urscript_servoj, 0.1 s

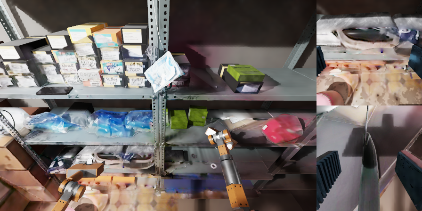R joints 129 -94 -87 -64 -47 65 52, 660 -441 -321, 56 -61 -56, -74 -67 0, 57. L joints -82 -87 103 -99 13 44 -20, 537 387 -436, 75 0 -67, 1 -100 2, 88. Torso joints 208. Base. Camera 59 -1 367, 81 0 -59, 0 -100 1
servoj([2.2457, -1.6439, -1.5237, -1.1208, -0.8215, 1.1338, 0.9044]) # right
rq_move(89) # right
servoj([-1.4291, -1.5265, 1.7907, -1.7311, 0.2229, 0.7661, -0.3429]) # left
rq_move(0) # left
set_torso([0.208])
set_base([0.000, 0.000, 0.0000])

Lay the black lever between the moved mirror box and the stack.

servoj([2.2688, -1.6278, -1.5199, -1.0620, -0.8219, 1.1072, 0.9284]) # right
rq_move(88) # right
set_base([0.000, 0.000, -0.0007])
